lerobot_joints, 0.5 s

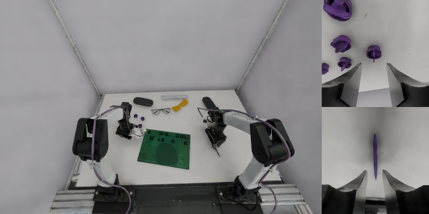R joints 13 101 61 -51 0 -5, 252 -251 31, -1 -1 -100, 30 -95 1, 27. L joints -6 104 67 -52 0 105, 327 311 44, -1 0 -100, -93 36 1, 44. Camera -115 52 825, 64 3 -76, 1 -100 -3
{"right_j1.pos": 13.1, "right_j2.pos": 100.8, "right_j3.pos": 60.5, "right_j4.pos": -50.7, "right_j5.pos": -0.1, "right_j6.pos": -5.3, "right_grip.pos": 30, "left_j1.pos": -5.8, "left_j2.pos": 103.5, "left_j3.pos": 67.0, "left_j4.pos": -51.6, "left_j5.pos": 0.0, "left_j6.pos": 105.4, "left_grip.pos": 49}

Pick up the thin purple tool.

{"right_j1.pos": 12.8, "right_j2.pos": 102.8, "right_j3.pos": 58.0, "right_j4.pos": -46.7, "right_j5.pos": -0.3, "right_j6.pos": -5.6, "right_grip.pos": 28, "left_j1.pos": -5.8, "left_j2.pos": 103.5, "left_j3.pos": 67.0, "left_j4.pos": -51.6, "left_j5.pos": 0.2, "left_j6.pos": 105.4, "left_grip.pos": 46}
